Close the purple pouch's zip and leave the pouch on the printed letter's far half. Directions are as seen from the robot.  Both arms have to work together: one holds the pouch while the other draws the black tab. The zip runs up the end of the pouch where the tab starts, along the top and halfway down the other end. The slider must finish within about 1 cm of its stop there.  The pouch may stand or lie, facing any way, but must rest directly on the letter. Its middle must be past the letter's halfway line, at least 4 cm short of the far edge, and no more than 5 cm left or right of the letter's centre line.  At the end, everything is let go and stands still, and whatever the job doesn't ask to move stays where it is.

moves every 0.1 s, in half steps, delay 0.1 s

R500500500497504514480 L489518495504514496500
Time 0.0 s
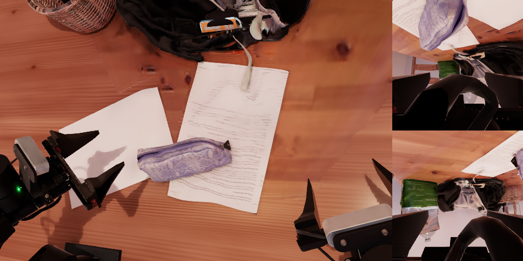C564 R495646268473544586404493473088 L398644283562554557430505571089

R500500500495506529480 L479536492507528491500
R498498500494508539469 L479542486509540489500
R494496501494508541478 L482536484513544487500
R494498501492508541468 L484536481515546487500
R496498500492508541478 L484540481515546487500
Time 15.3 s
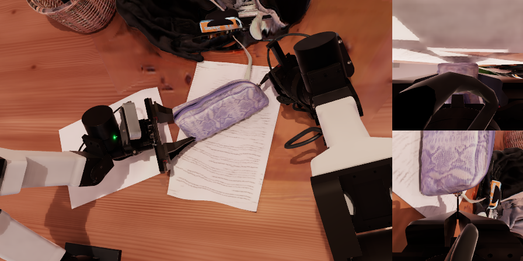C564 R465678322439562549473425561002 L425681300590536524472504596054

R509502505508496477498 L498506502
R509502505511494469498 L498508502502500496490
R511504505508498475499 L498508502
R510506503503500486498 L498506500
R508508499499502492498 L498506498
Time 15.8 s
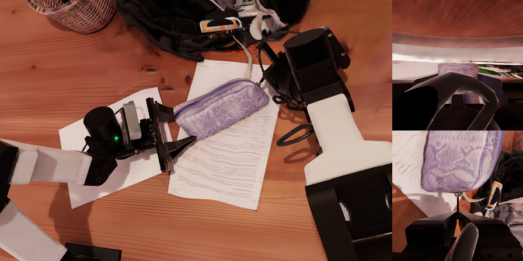C564 R465677323445566551461426554002 L425682301591532525473504596054

R506508499499502494498 L498506498
R506508499499502494498 L498506498
R508506499499502494498 L498506498
R506506499 L498506498
R506506499 L498506500
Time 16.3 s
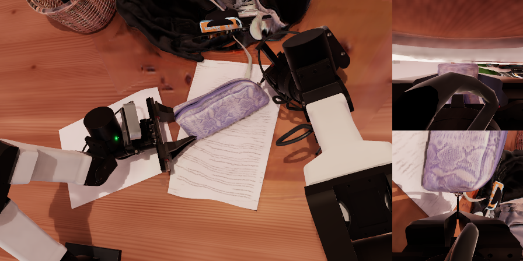C564 R465678323446567551459426554002 L425682301592532525473503596054

R504504500 L498506500
R504502502 L498506500
R504502502 L498506500
L498506500
L498504498
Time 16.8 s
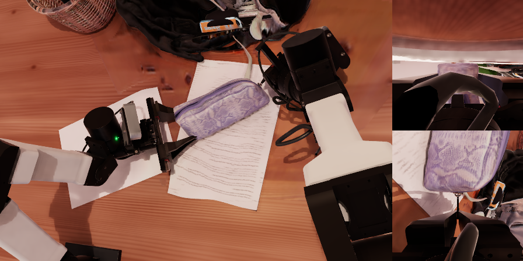C564 R465678322447568550458427554002 L425682301592532524473503596054

L498504500
L498504500
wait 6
R498484500511490491498
R494468499521478484498
R490458501524472478498
R484450505528468479498 L496502502
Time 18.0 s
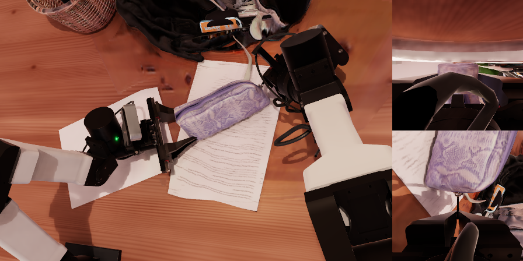C564 R465677322448569550449428547002 L426682301592531524475502597054

R479448508530468479498 L496502504
R475448508530468479498 L496504504
R469450507530466481498 L496504504
R460452506530466481498 L496502504
R454456502531464483498 L498502504
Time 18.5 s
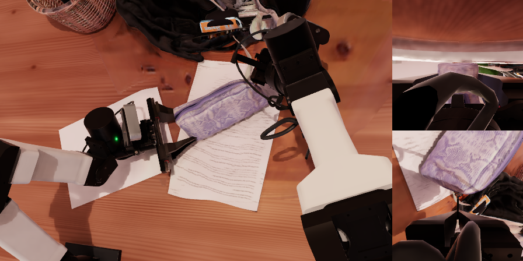C564 R462670323449570551427434519002 L426682301592531524474503597054

R447456497531462483498
R439458490529462485498
R430460484529460485498
R417464476527458487498
R409468468525456488498 L504500496
